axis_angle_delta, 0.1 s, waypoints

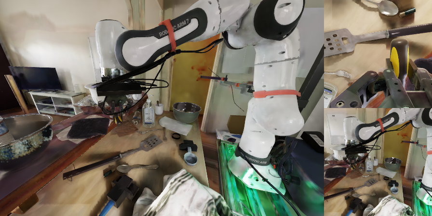R 591 226 242, 8 -3 -100, 63 78 3, 27. Camera 255 544 473, 35 -86 -38, -92 -39 4

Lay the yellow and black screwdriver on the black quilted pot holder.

position: 7.4 3.1 2.0; rotation: 0.00 0.23 0.97 8.9; gripper: 0.0
